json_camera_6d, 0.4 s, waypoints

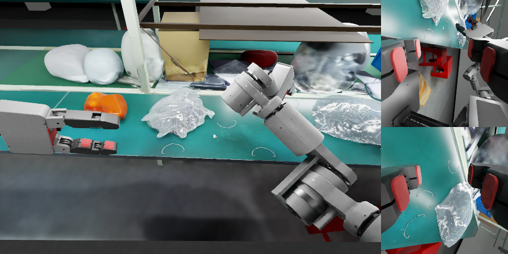R 402 -96 800, 54 5 84, 40 -90 -20, 106. L -258 31 612, 93 9 35, 32 -65 -69, 106. Base. Head 0 46. Camera 601, 0 -69 -72
{"right": {"position": [0.402, -0.096, 0.800], "rotation": [-0.741, -0.441, 0.507, 0.398, -0.896, -0.198], "gripper": 0.106}, "left": {"position": [-0.258, 0.031, 0.612], "rotation": [-0.165, -0.754, 0.636, 0.324, -0.650, -0.687], "gripper": 0.106}, "base": [0.000, 0.000, 0.000], "head": [-0.001, 0.799]}

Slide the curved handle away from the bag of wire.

{"right": {"position": [0.455, -0.085, 0.786], "rotation": [-0.787, -0.405, 0.465, 0.364, -0.914, -0.180], "gripper": 0.106}, "left": {"position": [-0.259, 0.031, 0.612], "rotation": [-0.165, -0.754, 0.636, 0.324, -0.650, -0.687], "gripper": 0.106}, "base": [0.000, 0.000, 0.003], "head": [0.000, 0.799]}
